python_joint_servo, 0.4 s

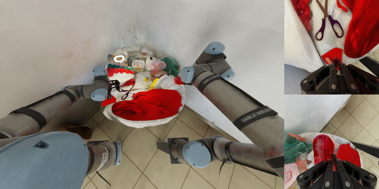R joints -82 -86 -114 -67 89 97, 464 -377 191, 4 -1 -100, -100 -2 -4, 5. L joints -84 -93 -128 -51 97 77, 420 244 70, -3 11 -99, -95 -31 0, 14. Camera 78 -5 762, 46 -4 -89, -3 -100 3
right.servo_j([-1.429, -1.507, -1.992, -1.177, 1.557, 1.685])
right.gripper.move(0.005)
left.servo_j([-1.473, -1.618, -2.230, -0.887, 1.689, 1.352])
left.gripper.move(0.014)

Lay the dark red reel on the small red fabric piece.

right.gripper.move(0.000)
left.servo_j([-1.471, -1.677, -2.270, -0.792, 1.688, 1.324])
left.gripper.move(0.000)
